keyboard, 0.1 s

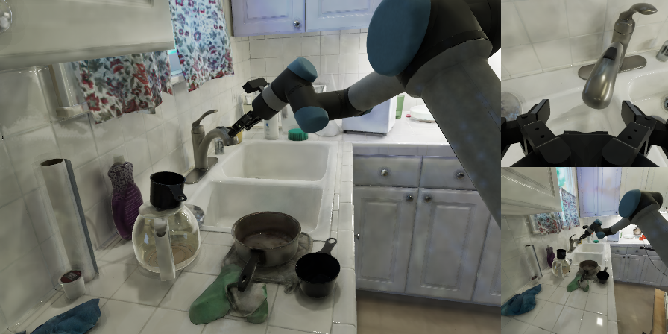R -53 281 1037, -66 64 39, 51 1 86, 85. Camera 492, -2 36 93, 100 6 0

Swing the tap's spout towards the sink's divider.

> a8 f9 w7
